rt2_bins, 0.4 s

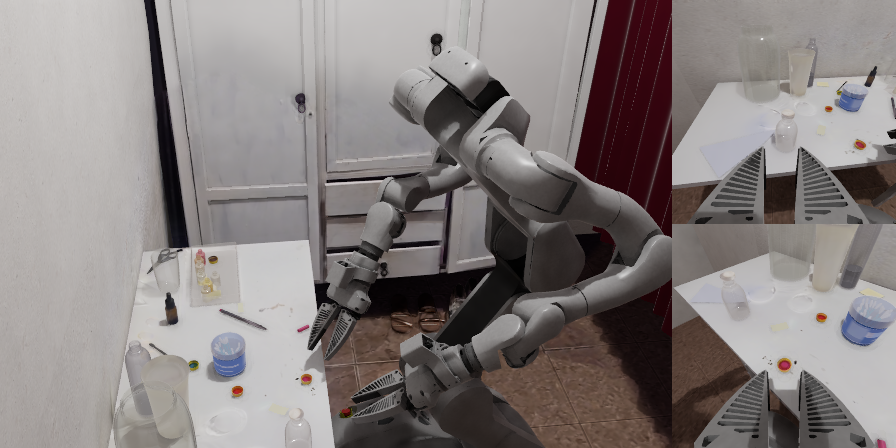R 316 -26 64, 63 30 -71, 43 -90 -1, 41. L 339 230 138, 76 -35 -55, -42 -91 0, 41. Base. Camera 808 1173 1299, -33 -75 -56, -91 40 0

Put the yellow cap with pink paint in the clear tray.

0 132 130 125 127 128 128 164 128 128 128 128 128 128 165 128 128 128
